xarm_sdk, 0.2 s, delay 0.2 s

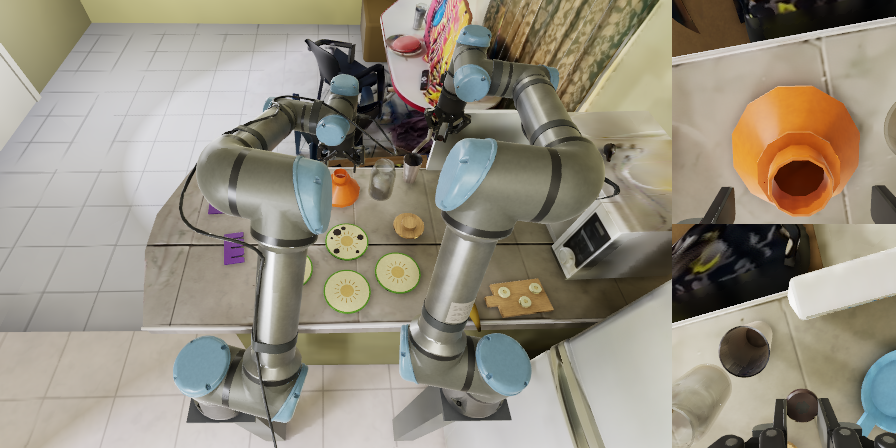R 666 -291 233, 1 0 -100, -25 -97 0, 23. L 640 13 114, 0 0 -100, -16 -99 0, 87. Camera -191 47 997, 57 -2 -82, -1 -100 1
right.set_servo_cartesian([665.5, -291.0, 232.6, -179.8, -0.3, -14.6])
right.set_gripper_position(228)
left.set_servo_cartesian([640.3, 13.1, 114.0, 179.9, 0.2, -9.3])
left.set_gripper_position(848)

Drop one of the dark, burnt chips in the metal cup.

right.set_servo_cartesian([698.1, -235.2, 128.5, -180.0, 0.3, 0.1])
right.set_gripper_position(225)
left.set_servo_cartesian([640.3, 13.1, 114.0, 179.9, 0.1, -9.3])
left.set_gripper_position(849)
